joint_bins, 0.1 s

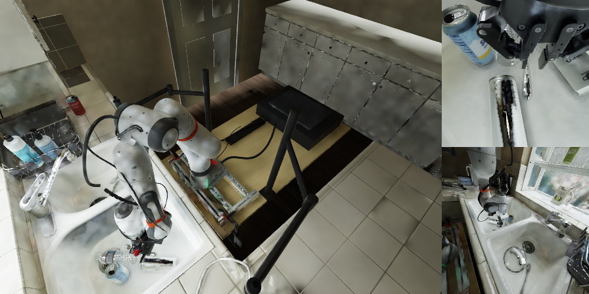R joints 18 24 0 -149 23 181 47, 427 106 -187, 11 5 -99, -79 -60 -12, 27. Camera 321 574 918, -41 -50 -77, -77 63 0

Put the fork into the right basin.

126 132 130 129 128 131 128 78
